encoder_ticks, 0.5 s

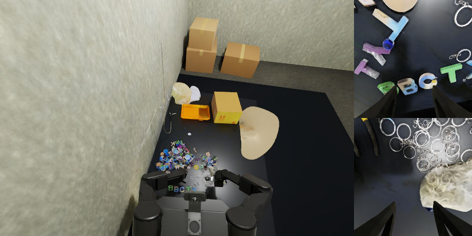R joints -44 40 88 -76 -31 36 52, 346 -254 108, -1 -9 -100, 100 -1 -1, 53. L joints 39 -12 -88 67 66 40 -63, 357 51 78, -8 4 -100, -35 -94 -1, 48. Camera -53 69 1472, 62 3 -79, 5 -100 0
1543,2504,3048,1186,1699,2462,2637,53,2496,1913,1050,2815,2797,2501,1333,48

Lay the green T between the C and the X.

1543,2504,3048,1186,1699,2462,2637,53,2509,1891,1063,2829,2807,2490,1326,47
